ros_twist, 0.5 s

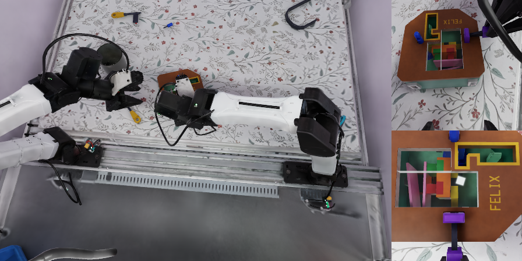R 164 27 88, 47 16 -87, 33 -94 0, 11. L 177 181 132, 22 -71 -66, -96 -27 -3, 41. Camera -154 -21 854, 31 2 -95, 8 -100 1

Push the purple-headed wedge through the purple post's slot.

right_twist: {linear: {x: -0.004, y: -0.005, z: -0.007}, angular: {x: 0.01, y: 0.01, z: -0.03}}
right_gripper: {position: 0.000}
left_twist: {linear: {x: 0.000, y: 0.000, z: 0.000}, angular: {x: 0.00, y: 0.00, z: 0.00}}
left_gripper: {position: 0.040}
